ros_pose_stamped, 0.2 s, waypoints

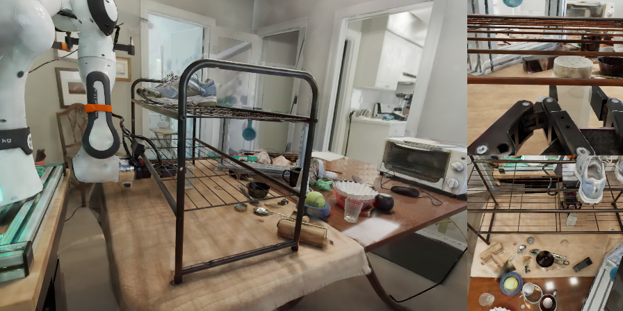R 451 232 80, 100 -1 -6, -1 -100 1, 40. Camera 201 -661 358, 45 86 -23, 89 -45 7
pose: {position: {x: 0.4512, y: 0.2325, z: 0.0801}, orientation: {x: 0.730, y: 0.001, z: 0.684, w: 0.006}}
gripper: {position: 0.0403}

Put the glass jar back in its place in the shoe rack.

pose: {position: {x: 0.4510, y: 0.2325, z: 0.0752}, orientation: {x: 0.741, y: -0.001, z: 0.671, w: 0.004}}
gripper: {position: 0.0009}
